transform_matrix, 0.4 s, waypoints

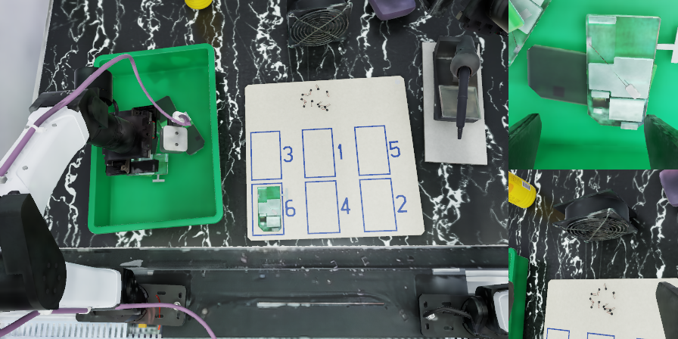R 418 -190 331, 87 33 -38, 11 -86 -49, 88. L 284 316 57, 13 -26 -96, -99 -4 -12, 63. Camera 3 11 850, 29 9 -95, 4 -100 -8
right matrix: 0.487 0.110 0.866 0.418 -0.385 -0.863 0.327 -0.190 0.784 -0.493 -0.378 0.331; gripper: 0.088
left matrix: 0.007 -0.991 0.131 0.284 -0.963 -0.042 -0.265 0.316 0.268 -0.124 -0.956 0.057; gripper: 0.063

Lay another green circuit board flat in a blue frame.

right matrix: 0.487 0.111 0.867 0.418 -0.385 -0.863 0.327 -0.190 0.784 -0.493 -0.377 0.331
left matrix: 0.006 -0.992 0.126 0.280 -0.951 -0.045 -0.305 0.310 0.308 -0.118 -0.944 0.051
